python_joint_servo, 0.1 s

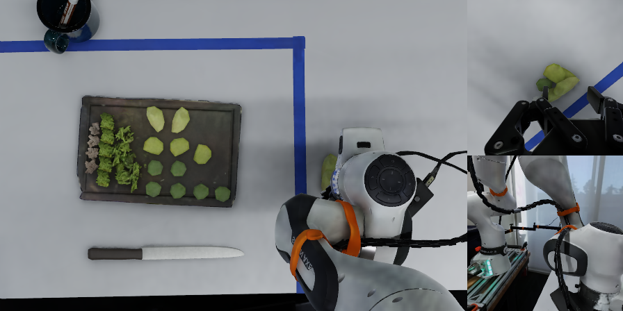R joints -39 28 8 -135 -13 164 -54, 436 -237 56, 0 0 -100, -58 82 0, 62. Camera 450 -32 1117, 7 -1 -100, -15 -99 0
arm.servo_j([-0.678, 0.493, 0.141, -2.362, -0.228, 2.863, -0.951])
arm.gripper.move(0.062)

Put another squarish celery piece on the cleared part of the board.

arm.servo_j([-0.724, 0.499, 0.161, -2.346, -0.248, 2.849, -1.049])
arm.gripper.move(0.061)
